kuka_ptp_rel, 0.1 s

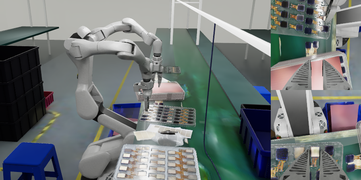R joints 16 -20 -125 -99 1 8 47, 430 44 22, 2 17 -98, 11 98 17, 32. L joints -33 51 127 -109 -33 46 -62, 488 239 140, -1 0 -100, -100 1 1, 38. Camera 526 -1767 831, -9 93 -34, 99 10 0

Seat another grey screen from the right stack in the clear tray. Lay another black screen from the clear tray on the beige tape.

R: PTP_REL {A1 0.00, A2 0.00, A3 0.00, A4 -0.06, A5 0.00, A6 -0.03, A7 -0.01}
R: GRIP(46.0)
L: GRIP(39.1)
